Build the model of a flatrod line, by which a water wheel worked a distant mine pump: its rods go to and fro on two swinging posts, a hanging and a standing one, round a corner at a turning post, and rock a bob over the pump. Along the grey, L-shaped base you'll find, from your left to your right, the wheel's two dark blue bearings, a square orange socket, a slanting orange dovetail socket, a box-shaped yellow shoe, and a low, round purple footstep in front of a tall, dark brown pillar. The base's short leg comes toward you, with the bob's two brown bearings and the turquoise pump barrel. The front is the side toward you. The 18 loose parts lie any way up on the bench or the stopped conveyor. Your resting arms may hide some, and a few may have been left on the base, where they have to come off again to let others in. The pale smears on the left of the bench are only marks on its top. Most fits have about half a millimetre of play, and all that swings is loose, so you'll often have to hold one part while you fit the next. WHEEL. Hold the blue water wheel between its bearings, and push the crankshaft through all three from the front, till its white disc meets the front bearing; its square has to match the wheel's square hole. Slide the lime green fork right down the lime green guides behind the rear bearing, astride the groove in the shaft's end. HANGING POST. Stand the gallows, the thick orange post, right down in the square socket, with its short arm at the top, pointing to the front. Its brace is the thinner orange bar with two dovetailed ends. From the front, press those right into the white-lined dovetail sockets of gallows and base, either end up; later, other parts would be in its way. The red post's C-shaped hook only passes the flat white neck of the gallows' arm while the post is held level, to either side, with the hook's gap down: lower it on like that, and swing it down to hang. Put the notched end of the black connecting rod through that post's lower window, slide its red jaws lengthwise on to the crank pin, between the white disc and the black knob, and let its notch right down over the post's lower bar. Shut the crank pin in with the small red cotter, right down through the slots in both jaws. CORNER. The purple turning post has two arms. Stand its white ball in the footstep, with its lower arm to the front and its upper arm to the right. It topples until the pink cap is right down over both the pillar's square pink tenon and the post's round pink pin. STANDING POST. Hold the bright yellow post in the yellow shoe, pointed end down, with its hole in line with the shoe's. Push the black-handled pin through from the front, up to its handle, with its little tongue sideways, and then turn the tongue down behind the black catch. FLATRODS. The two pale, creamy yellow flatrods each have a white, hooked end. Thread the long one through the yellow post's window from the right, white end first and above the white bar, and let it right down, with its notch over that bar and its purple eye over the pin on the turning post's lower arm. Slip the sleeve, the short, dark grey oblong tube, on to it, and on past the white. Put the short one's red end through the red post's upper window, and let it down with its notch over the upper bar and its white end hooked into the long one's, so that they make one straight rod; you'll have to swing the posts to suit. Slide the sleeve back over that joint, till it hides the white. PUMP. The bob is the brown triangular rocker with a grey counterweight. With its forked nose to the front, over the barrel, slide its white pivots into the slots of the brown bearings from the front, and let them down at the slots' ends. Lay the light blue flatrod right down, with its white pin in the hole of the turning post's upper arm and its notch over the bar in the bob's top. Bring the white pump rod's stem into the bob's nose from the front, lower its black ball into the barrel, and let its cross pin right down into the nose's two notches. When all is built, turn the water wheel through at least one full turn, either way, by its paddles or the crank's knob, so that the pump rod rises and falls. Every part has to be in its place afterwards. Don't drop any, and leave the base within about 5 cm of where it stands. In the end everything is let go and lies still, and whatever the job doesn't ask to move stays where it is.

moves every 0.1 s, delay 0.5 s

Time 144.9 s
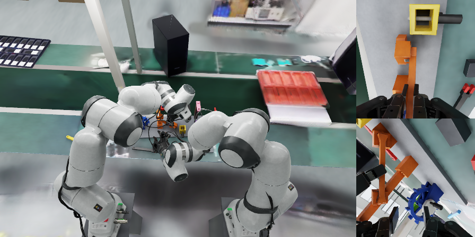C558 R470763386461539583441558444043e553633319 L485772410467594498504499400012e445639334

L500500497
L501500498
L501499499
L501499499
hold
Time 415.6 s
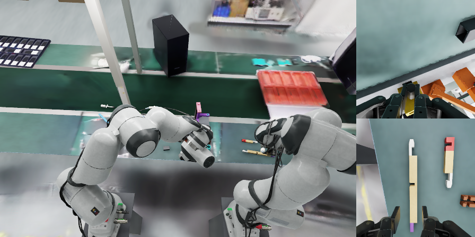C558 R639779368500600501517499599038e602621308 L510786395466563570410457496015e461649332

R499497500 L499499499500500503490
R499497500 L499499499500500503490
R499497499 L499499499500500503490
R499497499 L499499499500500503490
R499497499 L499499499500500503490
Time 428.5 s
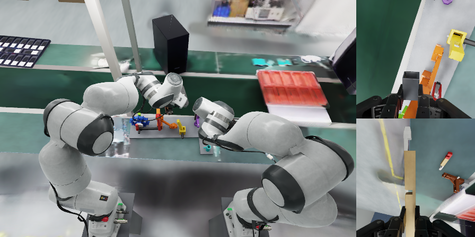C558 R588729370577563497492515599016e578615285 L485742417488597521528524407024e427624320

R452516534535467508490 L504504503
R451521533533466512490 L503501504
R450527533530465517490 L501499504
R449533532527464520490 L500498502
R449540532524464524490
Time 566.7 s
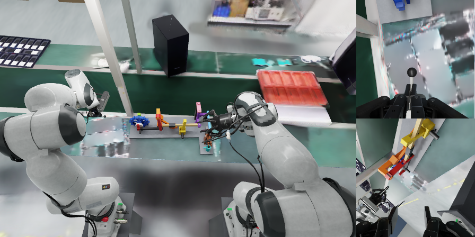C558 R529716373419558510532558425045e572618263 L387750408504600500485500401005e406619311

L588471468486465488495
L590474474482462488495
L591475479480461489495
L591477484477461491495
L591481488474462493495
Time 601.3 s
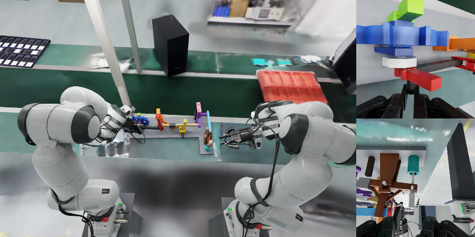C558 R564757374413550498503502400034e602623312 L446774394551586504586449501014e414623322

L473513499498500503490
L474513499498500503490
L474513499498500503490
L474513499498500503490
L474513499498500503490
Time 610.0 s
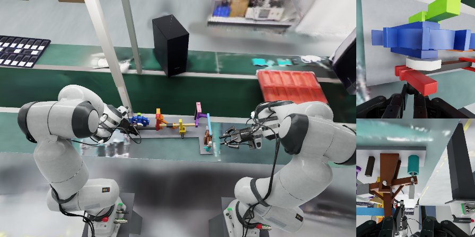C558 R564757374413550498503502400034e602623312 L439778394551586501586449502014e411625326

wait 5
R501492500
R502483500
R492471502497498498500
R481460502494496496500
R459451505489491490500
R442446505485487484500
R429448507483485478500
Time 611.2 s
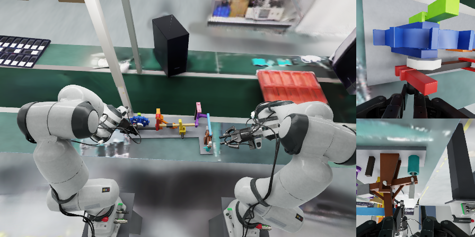C558 R564757374413550498503502400034e602623312 L439778394550586501586450502014e411625325

R425453509483484473500
R426463513485486469500
R429473520488487466500
R431485528493490462500
R430495535496492460500
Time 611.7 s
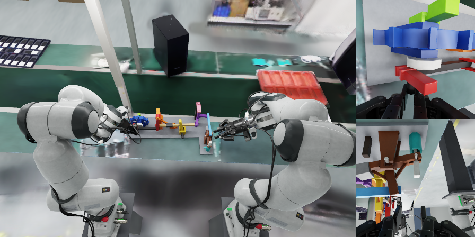C558 R551745378417554486510490401034e595620308 L439778394550586501586450502014e411625325

R429509543503495460500
R429520548509497461500
R441537551517499465500
R452548551523501469500
R478559546525502477500
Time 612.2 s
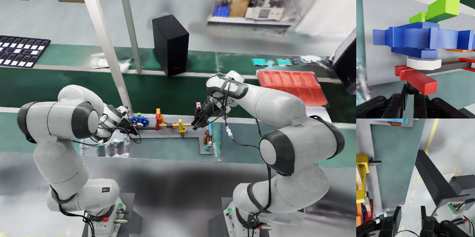C558 R520731382453580462518467407034e582620307 L439778394550586501586450502014e411625325

R499562539525502484500
R516552529520502490500
R526540520515502494500
R525527512509501496500
R520519507506501497500
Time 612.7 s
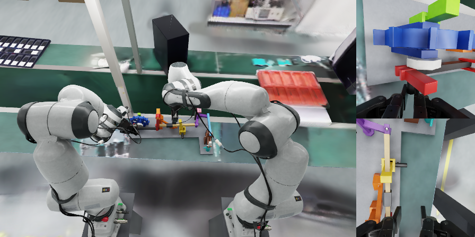C558 R495741395498598479508479403034e571630324 L439778394550586502586450502014e411625325

R514517504504501497500
R510518503504501498500
R508517503503500498500
R508516503503500498500
R508510503503500498500e496501499
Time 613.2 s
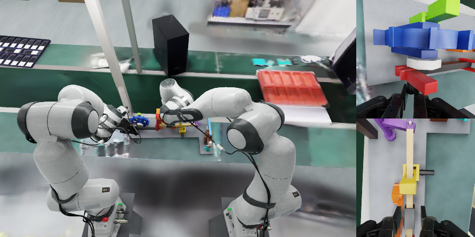C558 R496761403507600498505497400034e564636330 L439778394550586502586450503014e411625325

R508505504503500498500
R508501503503500498500
R507498502
R507498502
R507498502
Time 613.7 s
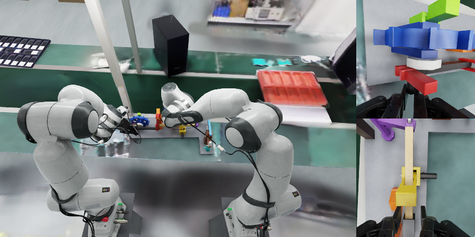C558 R497767403508600499505498400034e564638331 L439778394550586502586450503014e411625325

R507498502
R506497501
R505497499
R503496498
R503496498
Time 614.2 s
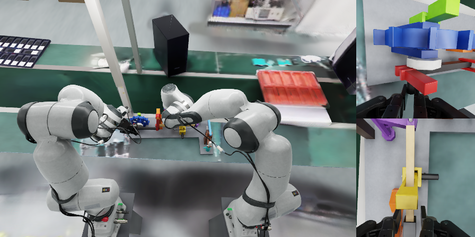C558 R497768404508600500505499400034e563638331 L439778394550586502586450503014e411625325

R502497499
R501498500
hold
hold
hold
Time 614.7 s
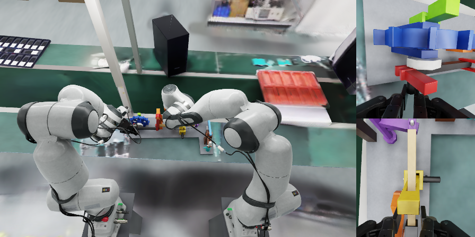C558 R499768405509600501505501400034e563638331 L439778394550586502586450503014e411625325

hold
R499501500500500500481
R499502500499501499481
R499502500499501499482
R499503501
R499503501499500498500
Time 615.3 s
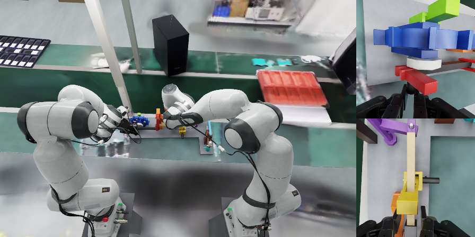C558 R499767404510600502505501400034e563637330 L439778394550586502586450503014e411625325

R499503501
R499503501
R499503501
R499503502
R498503503
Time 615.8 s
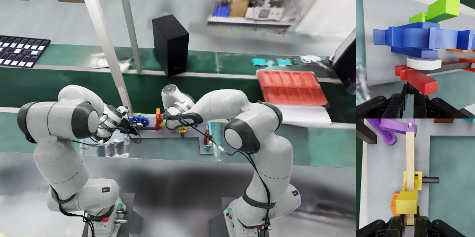C558 R499767404510599502505501400015e563637330 L439778394550586502586450503014e411625325

R497502503
R496502502
R496501501
R496500500
R497499500
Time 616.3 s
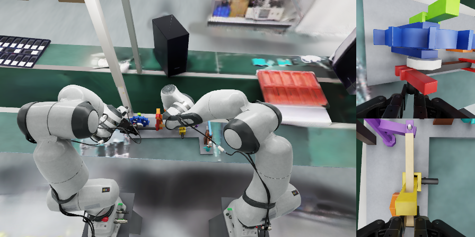C558 R499768404511599501505501400015e562637330 L439778394550586502586450503014e411625325

R497499500
R498499500
R498499500
R497499500
R496499500
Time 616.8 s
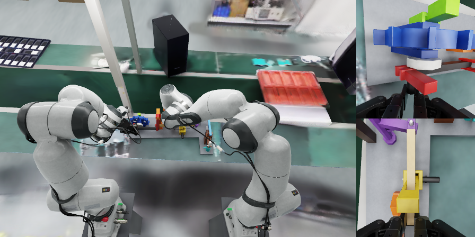C558 R498769404512599501505500400015e562639331 L439778394550586502586450503014e411625325

R496499500
R497499499
R497499499
R497499499
R498499499
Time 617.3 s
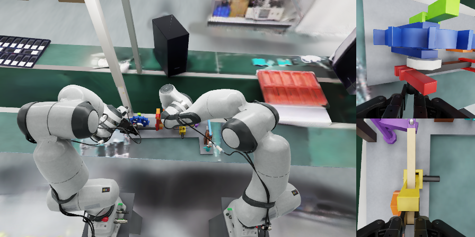C558 R498768405512599501505500400015e561639332 L439778394550586502586450503014e411625325

R498499499
hold
hold
hold
hold
R500499500500500501517
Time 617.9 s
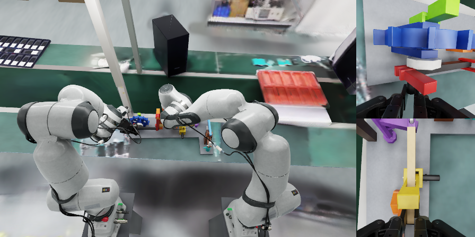C558 R497768404512599501505500400015e561639332 L439778394550586502586450503014e411625325

R500499500500500501517
R500499500500500501516
R501498500
R502498499
R502498499500500502500
R502498499
R503498498
R504496497
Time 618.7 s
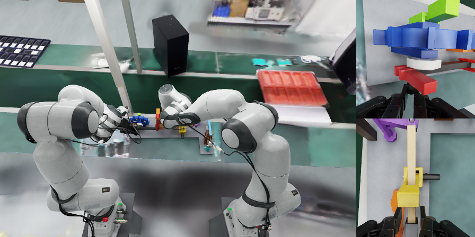C558 R497768404512599501505500400032e561639332 L439778394550586502586450502014e411625325

R504495496500499502500
R503488496
R503482495
R503473494
R503467493
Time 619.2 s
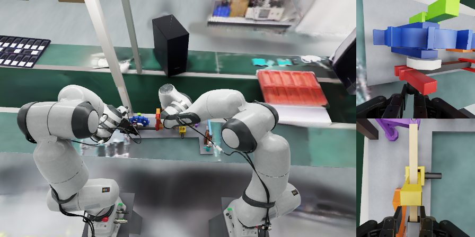C558 R496768405511599502505501400032e561639332 L439778394550586502586450502014e411625325

R506455490 L499498502
R508444488496498500500 L498497502
R523433480495498501500 L497495502
R537426473494497503500 L497492502
R557433464494497506500 L497490502
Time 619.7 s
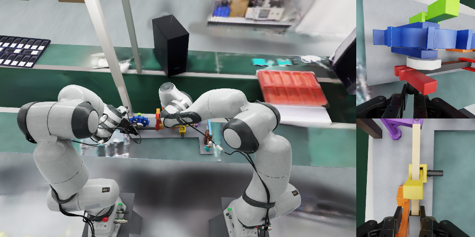C558 R495765406509600503504503400032e562638331 L439778394550586502586450502014e411625325

R573443456495497509500 L497488502
R586458450497498511500 L498485502
R592468448500499512500 L499483502
R594478450503500513500 L501481502
R594484454506501515500 L502480502
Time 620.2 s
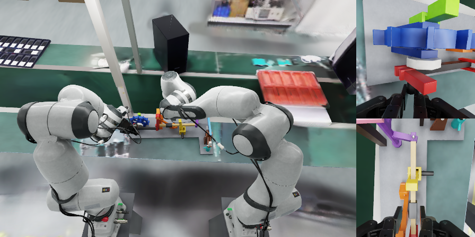C558 R498743404506600500504500400032e568629320 L439778394550586502586450502014e411625325

R588490461507501514500 L504479502
R581494466508500514500 L506477502
R559497475507500511500 L508477503
R540498482506499508500 L510476503
R519498489504499505500 L513476503
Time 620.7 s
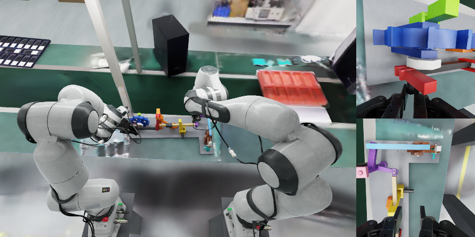C558 R528729391490599495505496400032e578617293 L439778394550586501586450503014e411625325

R505497494503498504500 L515476503
R498496497502498503500 L517477503
R497496499502498503500 L519478503
R497496499502498503500 L521479503
R497496499502498503500 L523479503
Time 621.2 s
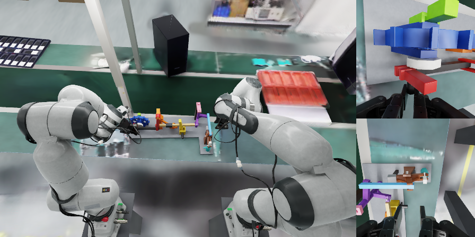C558 R555728382478597501503501400032e584615272 L439777394550587501587450504014e411625325

R499496499502498502500 L525481503
R500496498 L526482503
R501497498 L527483503
R501498498 L528485503501501497490
L528487503501501497490
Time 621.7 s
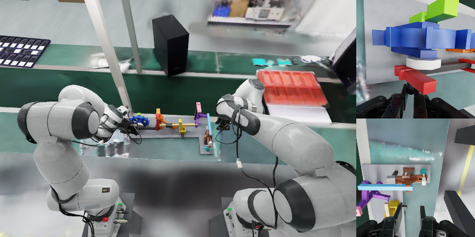C558 R555728381476597501503502400032e584615271 L439777394549587501587451504014e412625325

L528489503501501497490
L527488503501501497490
L525486503500501496490
L522484503500501496490
L517483503501501496490
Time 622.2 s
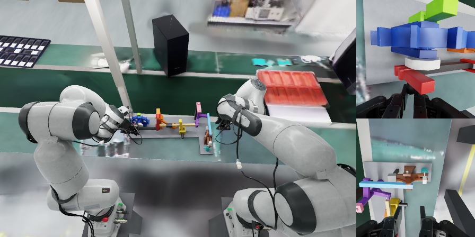C558 R555727381475597503504504400032e584615269 L440778394548588502588452504014e412625325

L508485503
L502488502
L501489502
L501489502
L501489502
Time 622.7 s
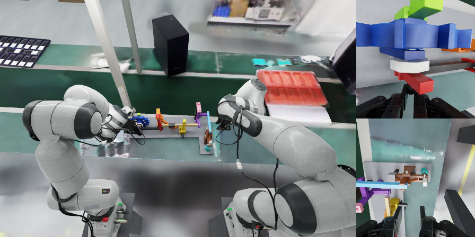C558 R556727381475597503504504400032e584616269 L445779394549587501587451502014e414625326

L501489502
L501489502
L501489502
L501489502
L501489502
L501489502
L501489502
L502491502
L502493503
L502496503
L502498503
L501500503
L500502503
L499504503
L497506503
L495507503
L493508502
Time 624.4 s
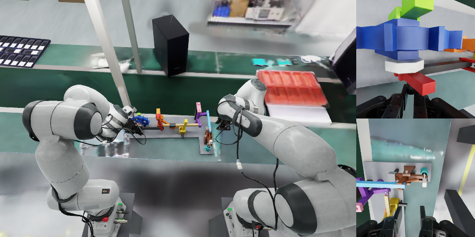C558 R555727381475597503505504400032e584615269 L446778394550587501587450502014e414625326

L491508502
L489508502
L488507502
L486506502
L485504502
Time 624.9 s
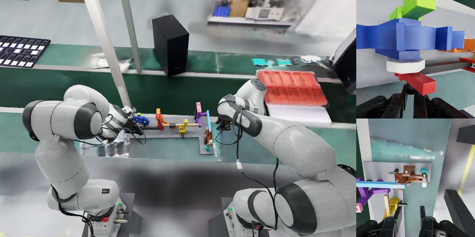C558 R555727381475597503505504400032e584615269 L446778394550587502587450502014e414625326

L484503502
L484501502
L483499502
L483497502
L482495502
